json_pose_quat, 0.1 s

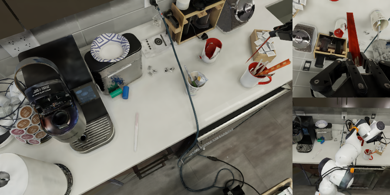R 592 -274 384, 58 16 -80, -31 95 -4, 24. Camera 334 342 902, 39 -19 -90, -43 -90 0
{"arm": {"position": [0.592, -0.274, 0.384], "rotation": [0.313, -0.154, 0.937, 0.032], "gripper": 0.024}}

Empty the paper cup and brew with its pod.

{"arm": {"position": [0.563, -0.304, 0.382], "rotation": [0.325, -0.183, 0.927, 0.044], "gripper": 0.000}}
